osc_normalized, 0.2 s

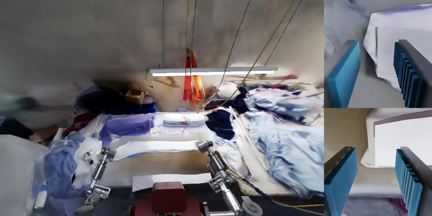R 604 -344 66, 47 -1 -88, -1 100 -1, 33. L 534 473 58, 33 19 -93, 52 -86 1, 28. Camera -69 24 1249, 70 -3 -71, -4 -100 0

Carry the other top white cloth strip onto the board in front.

[0.100, -0.005, -0.073, -0.004, -0.004, 0.008, 0.10, 0.011, 0.004, -0.050, 0.001, -0.002, 0.013, 0.24]
